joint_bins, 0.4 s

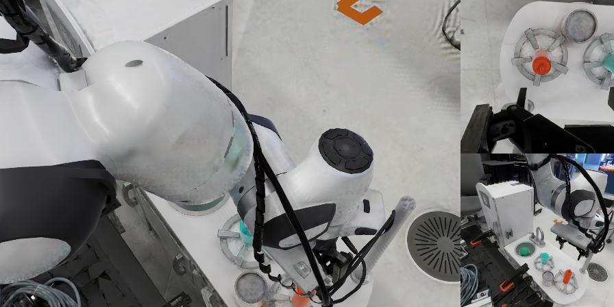R joints -17 44 2 -109 -6 152 -16, 585 -149 224, -4 0 -100, -11 99 0, 88. Camera 290 -349 1124, 29 43 -86, 83 -56 0

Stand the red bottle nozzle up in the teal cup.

124 145 127 133 129 141 121 254
